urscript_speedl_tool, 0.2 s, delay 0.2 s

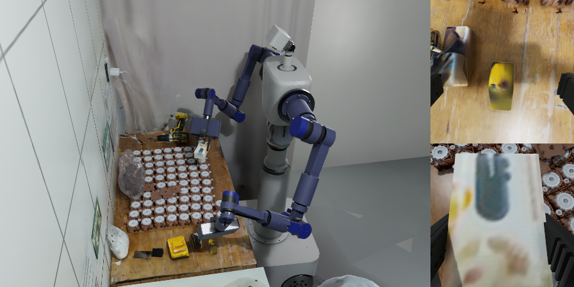R -67 1111 1585, -16 77 -62, -97 0 25, 50. L -8 1196 1086, -18 85 50, 96 4 28, 81. Camera 1291, 0 56 83, 100 0 0

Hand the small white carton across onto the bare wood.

speedl(in_tool([0.000, 0.000, 0.000, 0.00, 0.00, 0.00]), a=5) # right
rq_move(223) # right
speedl(in_tool([0.406, 0.018, 0.142, -0.43, 0.68, 0.30]), a=5) # left
rq_move(1) # left
